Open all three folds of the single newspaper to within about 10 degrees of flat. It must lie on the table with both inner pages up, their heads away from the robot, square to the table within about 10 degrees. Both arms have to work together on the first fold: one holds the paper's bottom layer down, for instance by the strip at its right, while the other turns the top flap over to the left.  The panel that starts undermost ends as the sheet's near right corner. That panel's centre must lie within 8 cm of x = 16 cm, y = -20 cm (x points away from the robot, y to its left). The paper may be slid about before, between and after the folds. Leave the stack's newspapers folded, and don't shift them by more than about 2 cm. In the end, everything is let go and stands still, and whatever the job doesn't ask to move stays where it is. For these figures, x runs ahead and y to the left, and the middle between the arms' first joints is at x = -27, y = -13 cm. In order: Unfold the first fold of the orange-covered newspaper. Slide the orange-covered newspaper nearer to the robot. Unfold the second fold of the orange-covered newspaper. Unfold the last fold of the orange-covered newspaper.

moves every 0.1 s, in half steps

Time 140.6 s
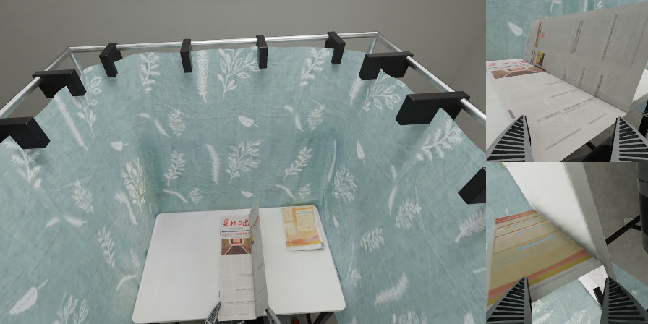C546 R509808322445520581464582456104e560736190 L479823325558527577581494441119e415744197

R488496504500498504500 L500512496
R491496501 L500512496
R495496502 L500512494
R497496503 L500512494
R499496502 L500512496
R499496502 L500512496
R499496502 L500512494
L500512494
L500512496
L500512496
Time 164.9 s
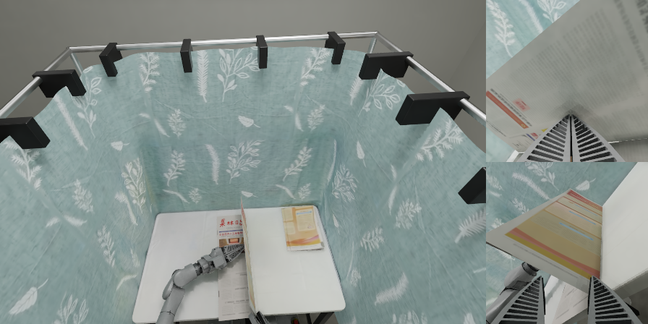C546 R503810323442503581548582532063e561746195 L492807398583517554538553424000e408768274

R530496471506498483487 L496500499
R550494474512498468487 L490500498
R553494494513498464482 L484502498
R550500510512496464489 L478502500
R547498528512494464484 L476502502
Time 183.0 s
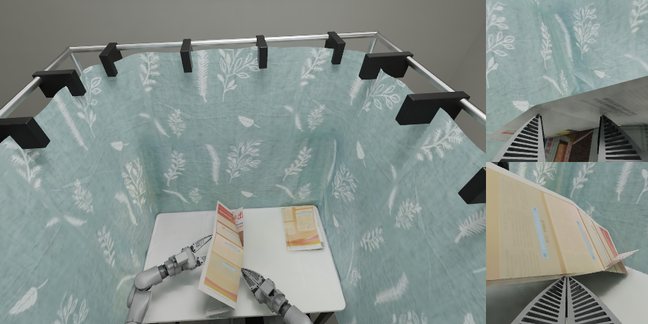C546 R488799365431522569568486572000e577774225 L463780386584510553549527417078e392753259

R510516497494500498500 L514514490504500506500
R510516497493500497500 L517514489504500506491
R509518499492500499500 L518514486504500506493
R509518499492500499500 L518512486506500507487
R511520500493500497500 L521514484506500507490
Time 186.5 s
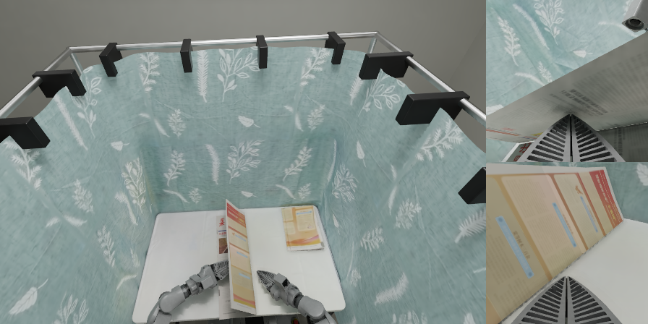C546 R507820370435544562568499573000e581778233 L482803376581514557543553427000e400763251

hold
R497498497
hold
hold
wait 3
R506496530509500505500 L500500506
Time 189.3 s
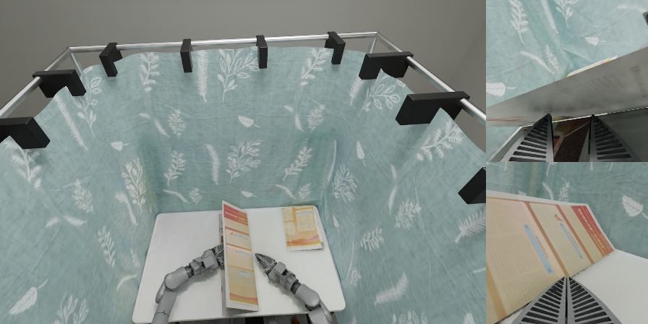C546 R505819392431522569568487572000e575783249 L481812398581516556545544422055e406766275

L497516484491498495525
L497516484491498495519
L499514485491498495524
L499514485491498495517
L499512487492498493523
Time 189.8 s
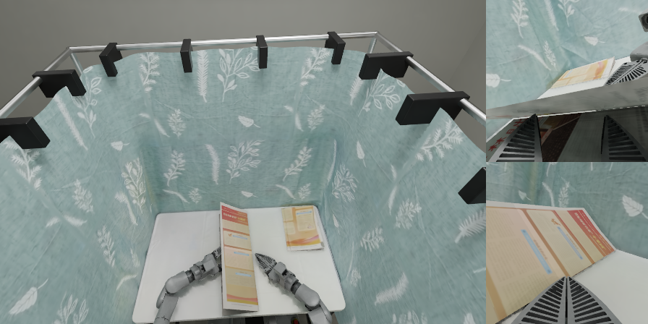C546 R505819392431522569568487572000e575783249 L482816394582516555547537420093e407767272

L500508489494498493516
L501508492493498495508
L501506492493498495514
L501504492493498495513
L500504494493498495507
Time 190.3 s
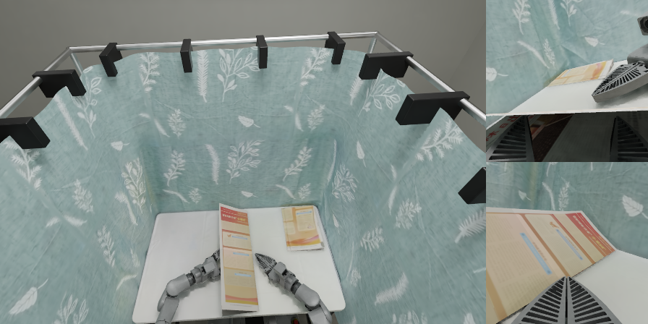C546 R505819392431522569568487572000e575783249 L483818391582516555549531419115e407768270

L498502495493498495505
L495502496493498495505
L494500498495498496500
L494500500
L494500500
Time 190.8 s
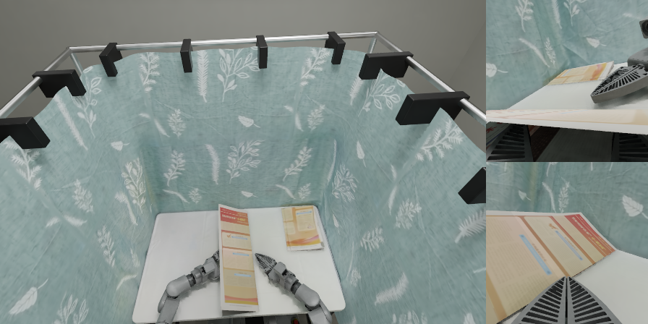C546 R505819392431522569568487572000e575784249 L484818391582516556550527418119e407768269

L494500500
L496498500
hold
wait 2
R495502524494500498500
R490504550491500496500
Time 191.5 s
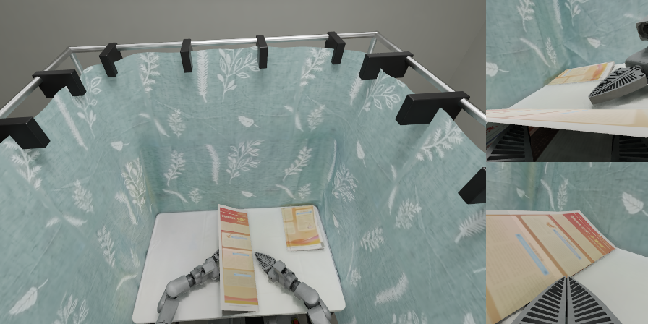C546 R505820396432524569568488572000e575784251 L483818391581516556551526418119e407768269

R485502546
R485506533
R489508517
R493504508
R497504503 L501500503
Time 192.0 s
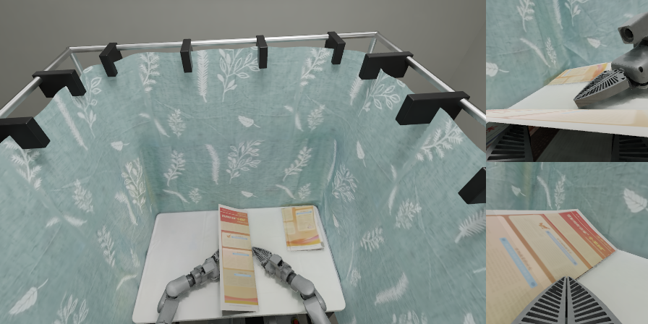C546 R502820401431525568568489573000e573785258 L483818391581516556551526418119e407768269

R500506500 L503502503
R502506501 L507502509
R503506499 L510500512
R501504498 L514500514501502503500
R501504498 L516502515
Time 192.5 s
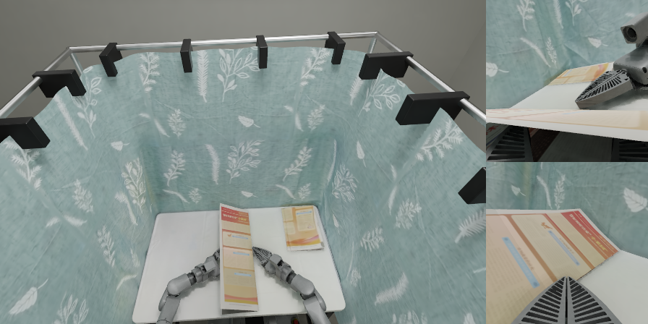C546 R502820402431526568568489573000e573785259 L484818393582516556551526418119e408768271

R501504498 L516502515503502503500
L516504515
L514500514
L513500511503502503500
L511500506
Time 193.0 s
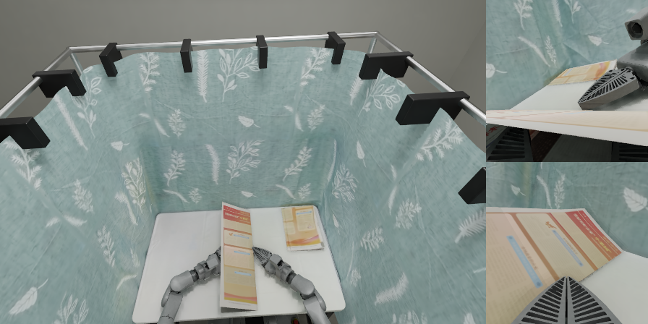C546 R502820402431526568568489573000e573785258 L487818396582517555550528418119e409769274

L509500505
R507500494 L507500503
R512496490 L506500500
R513498494 L504502500
R509496493 L504502500
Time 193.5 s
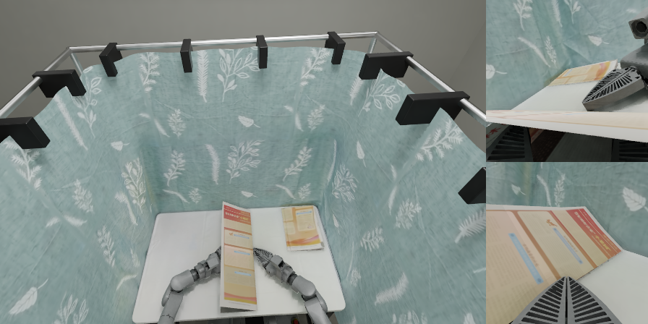C546 R503820400432526568568489572000e574785257 L487818396582517555550529418119e409769274

R509494493 L504502500
R508492490 L504500500
R508494490
R508494490
R509494493
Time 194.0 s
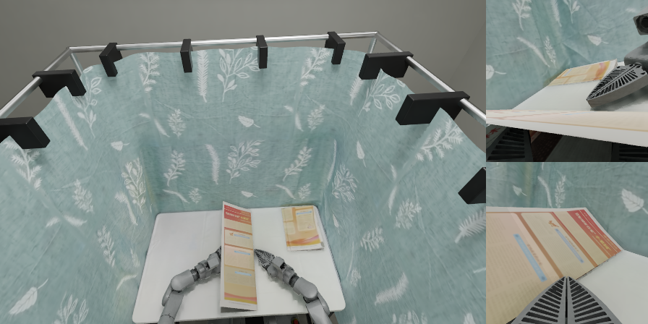C546 R505819398432526568568489572000e575784255 L487818396582517555549529418119e409769274

R507494494
R503496497
R503496499
R504496500
R504496501
R502496501
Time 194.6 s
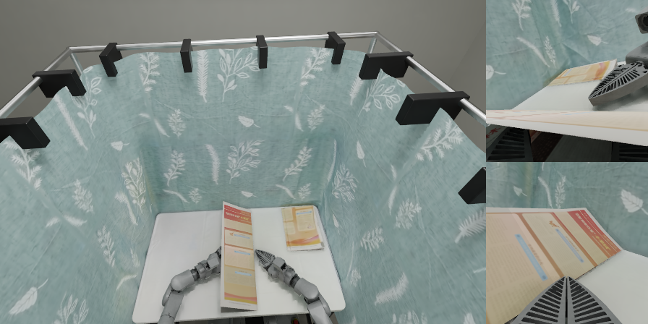C546 R505819397432526568568489572000e575784254 L487818396582517555549529418119e409769274

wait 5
R502500501 L500498500
R504500501 L500494500
R506500500 L498490499
R508500501502500501500 L496490500499500497500
R507502498504500501500 L491486501
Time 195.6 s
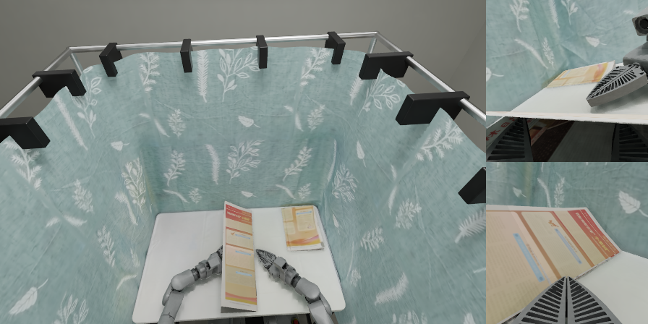C546 R507819398431525568568488572000e576784254 L488817396582517554548529417119e409769274

R503502497504500500500 L490478503500498496500
R501502496506500500500 L491474501500498494500
R501502498506500500500 L491478496500500494500
R500504496506500500500 L489480496500500494500
R496502494 L488478498500498494500
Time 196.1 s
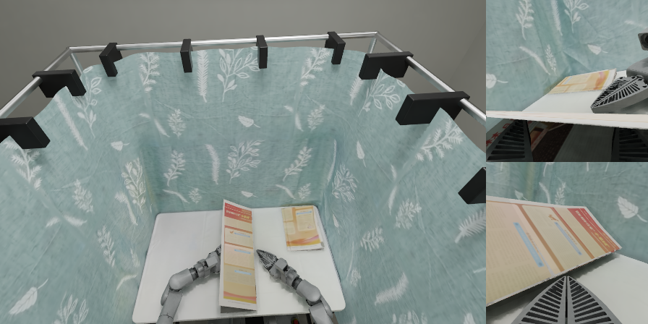C546 R507818397431521569568486572000e576784253 L488812395583513554549527417119e408768273

R488504493 L488476498500498494500
R483502494 L488478498498498493500
R478498492 L488478498498498493500
R476498491 L486478497
R474494490 L486478497
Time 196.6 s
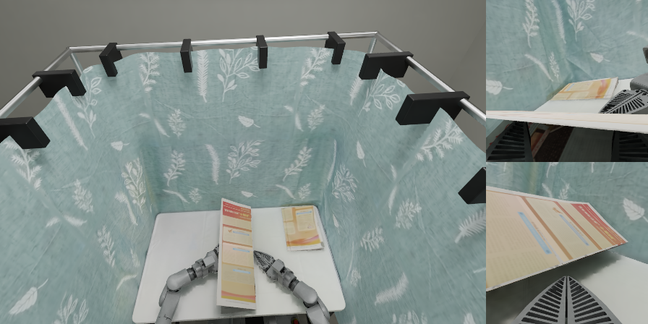C546 R503818395431521569568485572000e574784252 L486806394583510554551525418119e407768271

R471490491 L486478497500500496500
R471484493 L486478497
R472482494 L484476498
R477480493 L485476499
R481480493 L488478498
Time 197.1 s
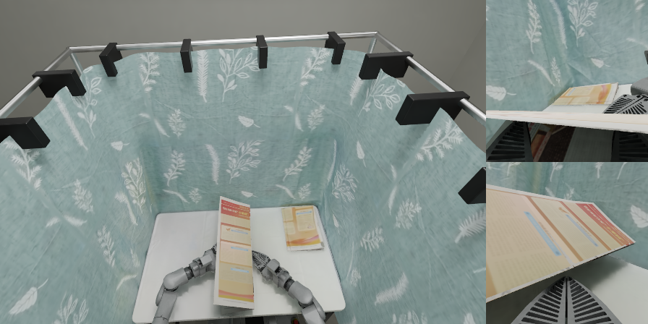C546 R497813394431521569568485572000e572784250 L484801393584509554551525417119e405766269

R487482495 L487478500
R490484498 L485478501
R492484499 L485478501
R492484499 L485478499
R490484498 L485478499
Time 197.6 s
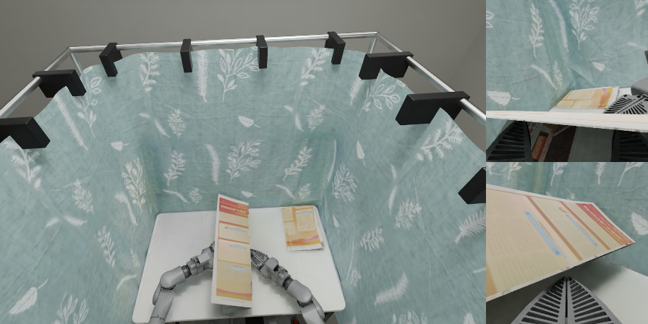C546 R495808394431521569568485572000e572784250 L482796393584509554551525417119e402765267

R490484498 L483478500
R490482498 L483480500
R488482498 L483480500
R490490498 L489488500
R496498499 L494494500
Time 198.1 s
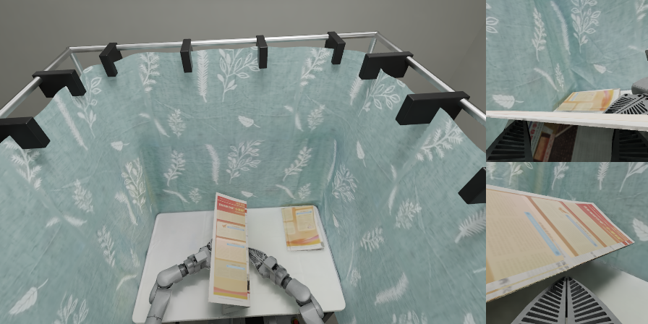C546 R493804393431521569568485572000e572784249 L480792393584509554551525418119e401763266

L496496499
L496496500
L493496502
L493496502
L496498500
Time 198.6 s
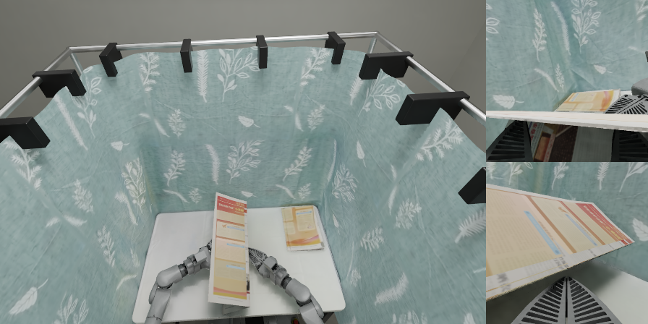C546 R493804393431521569568485572000e572784249 L479792393584509554551524418119e400763266

hold
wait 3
R499494491 L496492500
R498488482 L494484500
R494482487 L487478500
R489480496 L479476499
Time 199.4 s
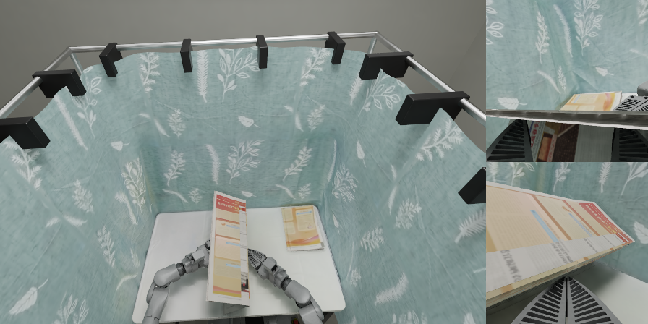C546 R493802391431521569568485572000e572783247 L478789393583508555552524418119e399762265

R483476500 L475476497
R480472501 L474478496501500498500
R489478502 L472480496
R497486503 L471482498
R509498504 L477490500500500496500
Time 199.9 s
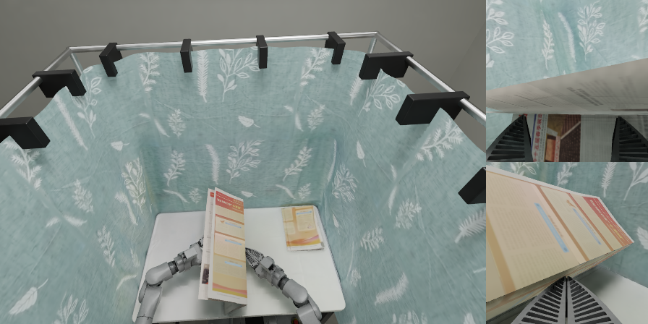C546 R490798391431521569568485572000e571784247 L470782393583507555552523418119e397759264

R519506505 L481500499499500491500
R525512503 L485498501500500487500
R522514500 L487496501502500488500
R522516500 L487496501502500488500
R523516500 L487498501502500488500e503500516
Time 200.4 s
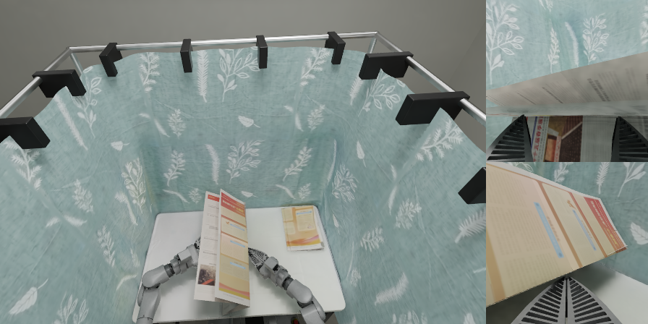C546 R495801391432521570568485572000e572783247 L466782392584498555554518418119e399761266

R522518500 L486498503502500490500e500496517
R522518500 L482500502501500492500
R522518500 L487500501502500490500
R520518499 L489502500502500488500
R517520500 L495498502501500492500e498494516
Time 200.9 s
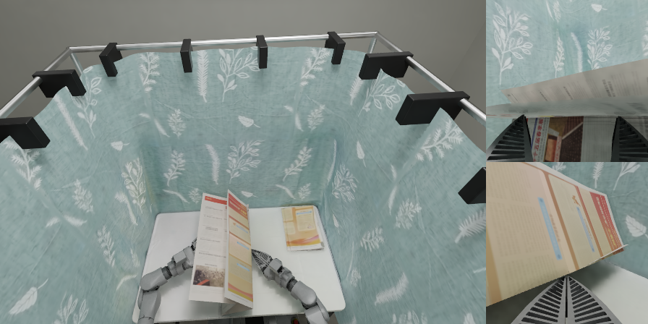C546 R500806391431521570568485572000e574783247 L462783392583490555556513418119e400762269

R517520500 Le491486514
R511510500 L497498503
R509508499
R508510501
R510512502
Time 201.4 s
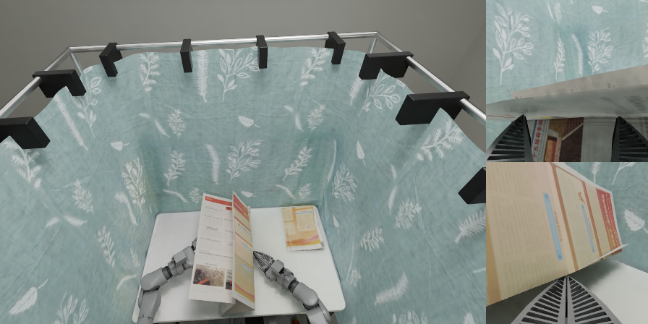C546 R502810391431522570568485572000e575783247 L462783393583490555556513418119e399760270

R508504501 Le490486509
R506502502 Le488484510
R506504502 L495498502
R508506501
R507506503
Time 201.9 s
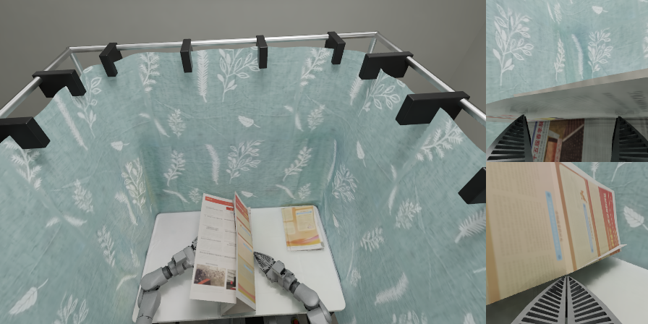C546 R503813391431522569568485572000e575783247 L462782393583490555556513418119e398758271

R507504503
R506500502
R503494503 Le493488506
R503494503 Le493490506
R503494503 L496498500
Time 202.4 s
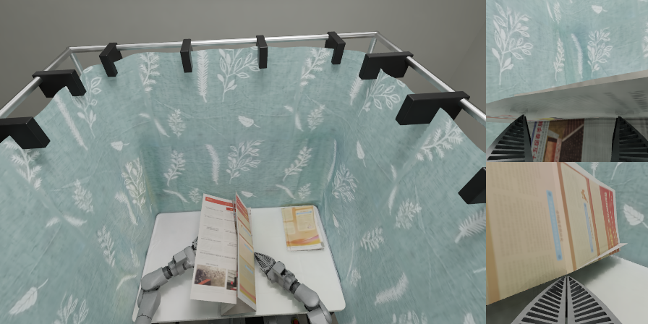C546 R504814391431522569568485572000e575783247 L462783393583490555556513418119e397757272

R503494503
R501496503
hold
hold
hold
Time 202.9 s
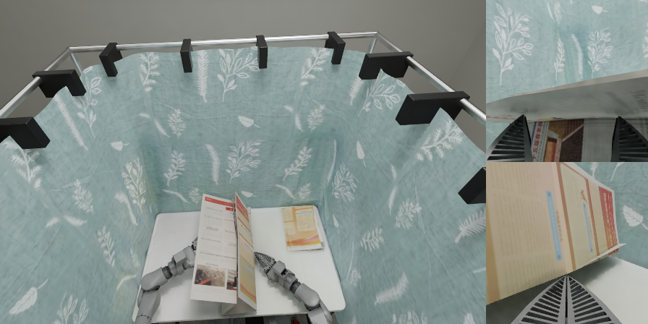C546 R504813391431521569568485572000e575783247 L462783393583490555556513418119e397757271

hold
hold
L486506497490494492500
L470512495481488482500
R500508500 L466526487475486480500
